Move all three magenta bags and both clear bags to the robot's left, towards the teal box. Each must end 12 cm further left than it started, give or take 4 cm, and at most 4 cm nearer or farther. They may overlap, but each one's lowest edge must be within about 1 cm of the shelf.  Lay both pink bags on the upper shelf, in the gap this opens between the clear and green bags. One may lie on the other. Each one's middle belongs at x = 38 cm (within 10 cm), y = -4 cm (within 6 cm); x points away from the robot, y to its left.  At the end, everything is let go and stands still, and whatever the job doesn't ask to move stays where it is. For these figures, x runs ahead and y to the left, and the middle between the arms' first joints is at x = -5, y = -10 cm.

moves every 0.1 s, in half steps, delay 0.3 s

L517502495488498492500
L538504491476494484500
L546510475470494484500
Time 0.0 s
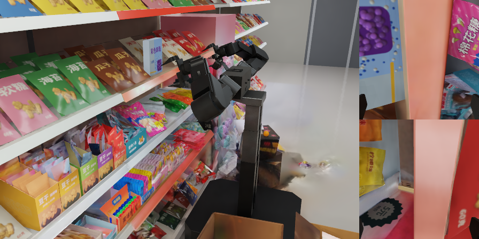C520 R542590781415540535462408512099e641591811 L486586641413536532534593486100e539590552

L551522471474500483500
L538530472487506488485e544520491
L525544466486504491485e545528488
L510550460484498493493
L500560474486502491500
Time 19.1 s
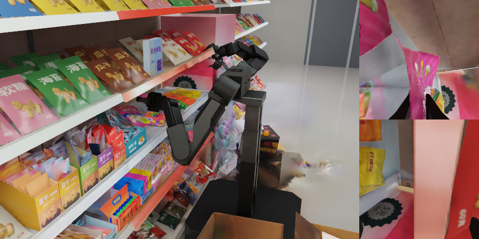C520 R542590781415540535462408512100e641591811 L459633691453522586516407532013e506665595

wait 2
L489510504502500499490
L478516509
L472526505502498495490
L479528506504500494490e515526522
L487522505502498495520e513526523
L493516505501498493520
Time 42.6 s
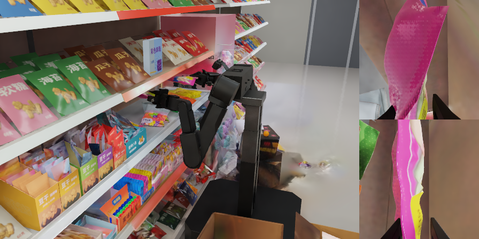C520 R517617764406489469515402491026e628656800 L464619684426491566521403511026e519684619

Re508480510 L566486540515516505490e468462399
R500504500 L551514514505502502490e461444365
L547530516504498499490
L559544545506500487490
L556548555502496484490
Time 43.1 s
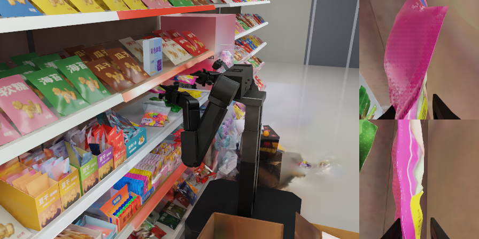C520 R518616766405489470515402489026e630654801 L476614692424479562523403495026e516683621

L546528550501500491490e490516562
Re506484509 L528526553508496488490
Re506482510 L515536565507494486490
R500506500 L506542564504494483490e555548588
L487552559500500485490e556540553
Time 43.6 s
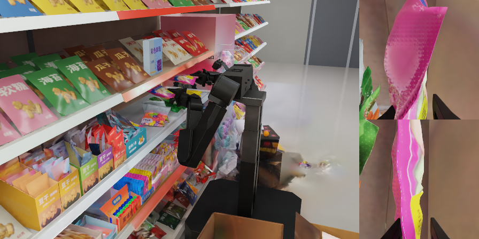C520 R518616765405489469515402490026e630654802 L487620700419481555516402489026e511679617

L472550548505502485490
L458550536498496490490
L465544531496496491490
Re505486507 L473538524497498493490e527514513
Re506484509 L486534519e535516512
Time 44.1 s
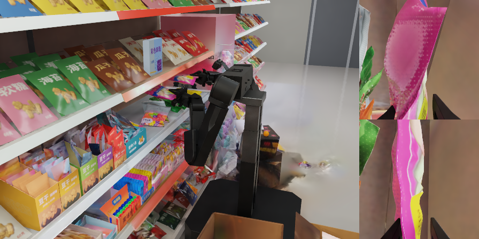C520 R518616765405490469514402489026e630651803 L487626713417483553507402479026e519686632

R500504500 L492536512500496494490
L496534512
L501532514494500496490
L503530512
L503528512
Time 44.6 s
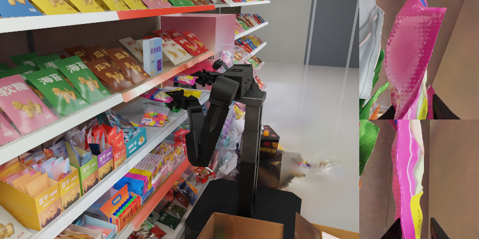C520 R518616765405490469514402489026e631650803 L483631716416485552504403477026e523688633

L500526511494500496530
Re506482509 L500524511491500495530
Re506482509 L500522511493500492540
R499506498 L499516507493500492536e520508522
L499514507494500491539e520510524
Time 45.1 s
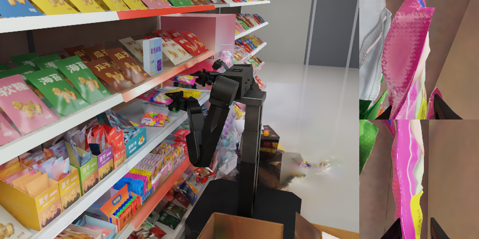C520 R518616766405489469515402490026e631650804 L482633717416486552502402478038e525689633

L496512501496498491525
L497520503493500494511
L496514501
L498514501
L498514501
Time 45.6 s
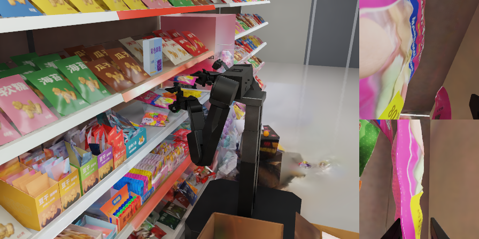C520 R518616765405490469514402489026e632647805 L483634719416492553497402482098e526690637

L498514501
L498512501
L498510501
L498508501
L498506501
hold
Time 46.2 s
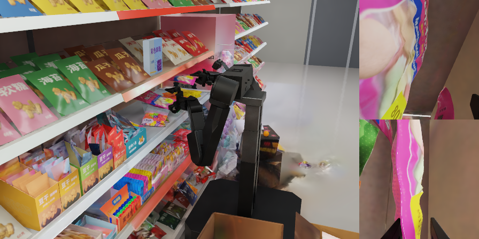C520 R518616765405490469514402489026e632647805 L483635719416493553497402482099e527690637

hold
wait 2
L529496491501500504500
L556492480504500505500
L557490486504502505500
L557482481505504507496
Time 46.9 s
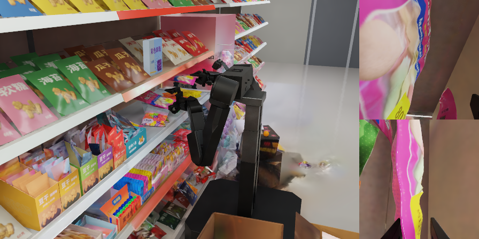C520 R518616765405490469514402489026e632647805 L482636718415494552496402483099e528690637

L564480472505502507500
L566484471504504505500
L543482468500512515481
L519478456497516529481
L504486445490516534463
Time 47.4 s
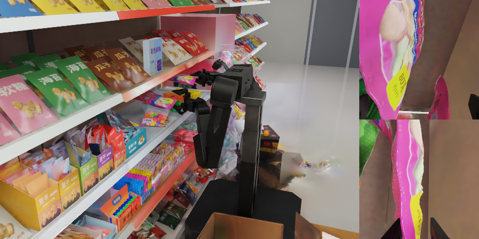C520 R518616765405490469514402489026e632647805 L494636713414491551499402482096e533691631

L501490448487518533474
L490488448484514530460
L478492446478512526474
L465486445475510525472
L458486444471508525486
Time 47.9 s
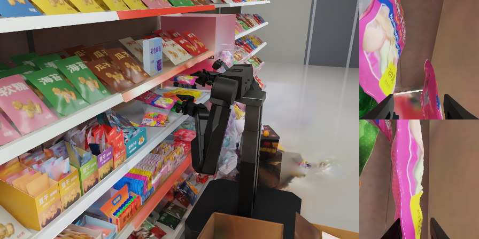C520 R518616765405490469514402489026e632647805 L497634704427477564519403487041e526683607

L450484445470502521495
L444490447469498519500
L466486468482498514500
L463494467477496507500
L461496462471498503500
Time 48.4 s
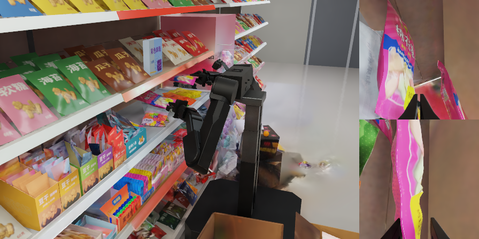C520 R518616765405490469514402489026e632647805 L488635691436483575535407509003e519661581

L452488446464494508500
L458490448462494502500
L464486454467496503500
L464482452467496504500e502440473
L462490448465496503500e507448475
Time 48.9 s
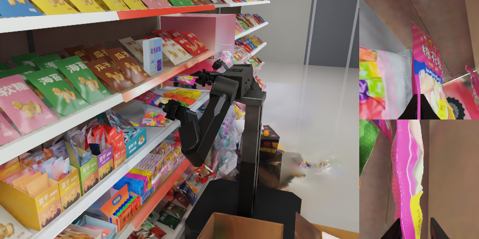C520 R518616765405490469514402489026e632647805 L478637681434504575535413536003e516642569

L459484452467496504500
L454490443463494504500
L451488442465496505500
L459500441464496497500e509454486
L463502439464492495500e503470492
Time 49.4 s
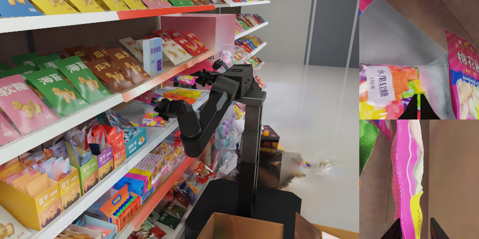C520 R518616765405490469514402489026e632647805 L469638668432528568533430563003e516627562

L469490450472494494500
L473488448470498495500
L471496443467498494500
L477508449470500490500
L486502471483500494500
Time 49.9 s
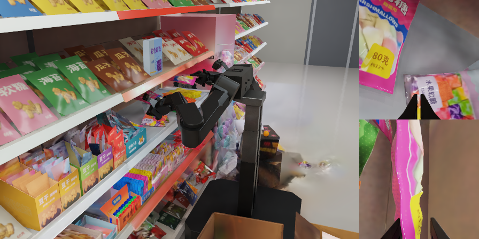C520 R518616765405490469514402489026e632647805 L461639655433551554528450582003e517615559

L488508475484498493500
L489510478482502492500
L487512479484500491500
L491506488492500497500
L493506494494500496500
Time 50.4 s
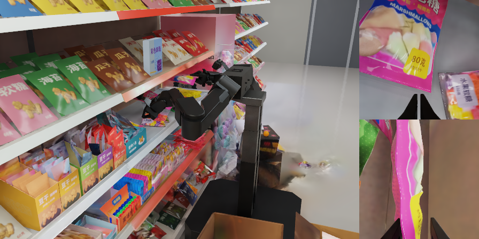C520 R518616765405490469514402489026e632647805 L457641645438567541526467591003e518607558

L495512493491502495500
L490508496492502497500
L493512494491502495500
L493510499493502494500
L493510499494502496500
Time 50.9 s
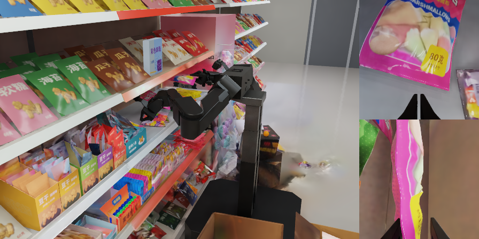C520 R518616765405490469514402489026e632647805 L455643641442574534524475594003e516606559

L494504502
hold
hold
hold
hold
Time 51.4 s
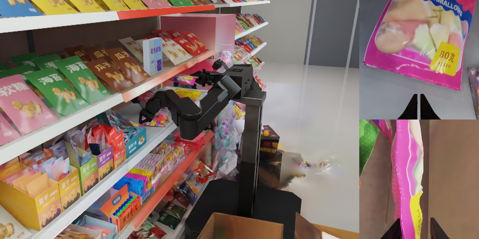C520 R518616765405490469514402489026e632647805 L454645639445578531524479595003e515607560

hold
hold
hold
hold
L487522499500496500500
L475546497500492500500
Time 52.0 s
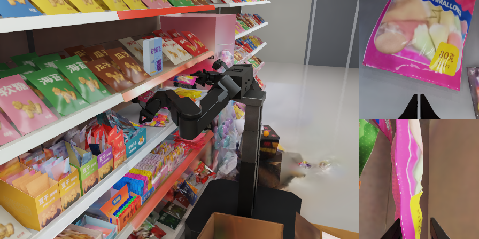C520 R518616765405490469514402489026e632647805 L454645640445578531524479595003e515607560

L474560495500492496500
L482562492498492494500
L491538516497492497500
L504522548499494496500
L512506579504498499500
L517498579
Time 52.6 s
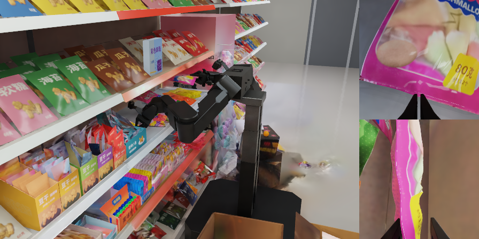C520 R518616765405490469514402489026e632647805 L448654639442577527519480596003e511612563

L515498576502514499500
L505496567502520499500
L489494548501526502500
L477498535500532500500
L471502518499530498500
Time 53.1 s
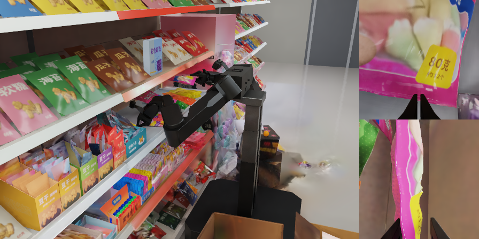C520 R518616765405490469514402489026e632647805 L449656655444578528518479596003e498621573

L467500515499528498500
L469490508497524499500
L472478505499522498500
L485460495499510498500
L493444481e505486491
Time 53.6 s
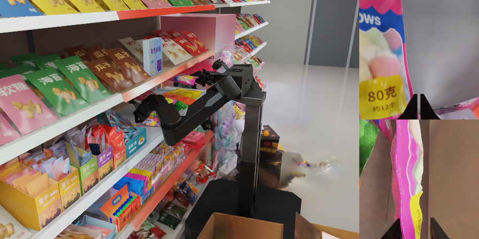C520 R518616765405490469514402489026e632647805 L445654667455577546549479584003e496620575

L499456486e507492491
L499476492
L502490495
L503492497
L503492497
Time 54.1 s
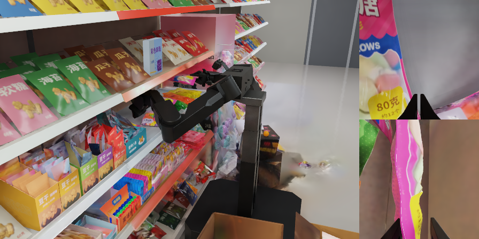C520 R518616765405490469514402489026e632647805 L443648667461579548555479581003e495618575

L505492496
L503492497
L502496499
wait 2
L513500478496494501500
L521500455493488505500
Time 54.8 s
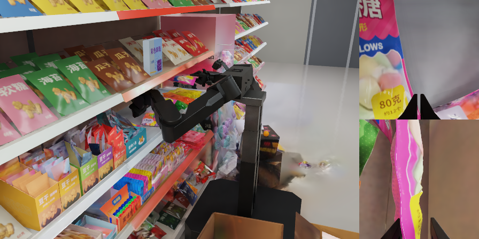C520 R518616765405490469514402489026e632647805 L443647666460578548555479581003e496617574

L529504443490486506500
L530510445487486505500
L535514454488490503500
L535518452488490503500
L532524446488494503500
L533530448487496501500
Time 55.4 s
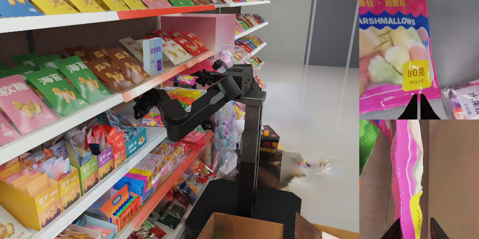C520 R518616765405490469514402489026e632647805 L448646655451579538545486588003e502613568

L513546467490496497500
L492560497496498495500
L484562504498498494500
L484556502498498494500
L473536498
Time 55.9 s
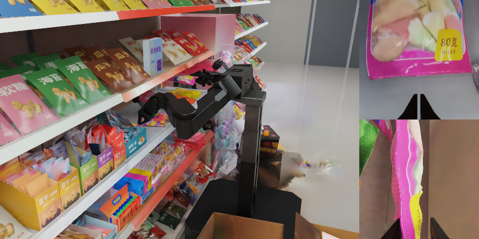C520 R518616765405490469514402489026e632647805 L452650644445579528540495592003e510608563

L461524500
L471514520
L487508538
L502508559
L510508567
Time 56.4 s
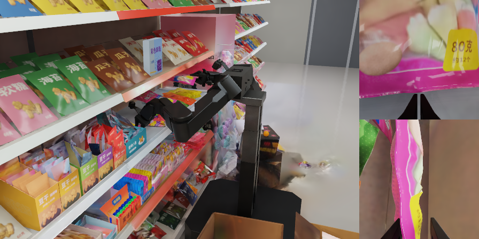C520 R518616765405490469514402489026e632647805 L447657645447580528540495592003e506612566

L508506564501506497500
L502504558502510499500e467528537
L494500543500508500500e472522533
L491500542
L491468514500502500500
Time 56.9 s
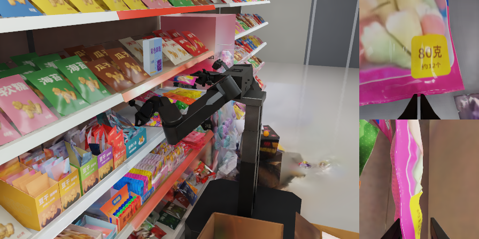C520 R518616765405490469514402489026e632647805 L446657657447580528540495592003e497619574

L496440491500504500500
L496450452498506505500
L492466432497508510500
L495486429495506504500
L500502442496504501500
